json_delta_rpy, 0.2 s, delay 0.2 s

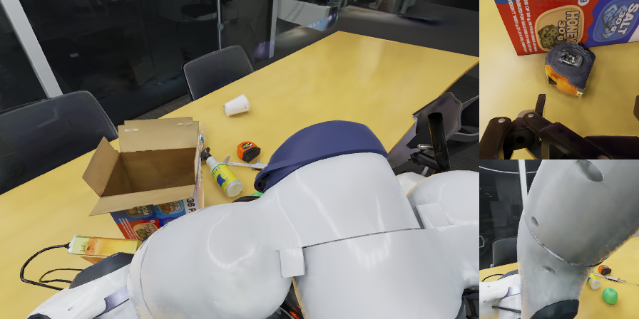R 495 361 81, 46 -52 -72, -74 -67 1, 90. Camera 57 422 780, 54 -51 -67, -69 -73 0

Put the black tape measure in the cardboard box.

{"arm": {"position": {"x": 0.4, "y": 0.4, "z": 0.2}, "rotation": {"roll": 0.0, "pitch": 0.2, "yaw": 0.2}}}
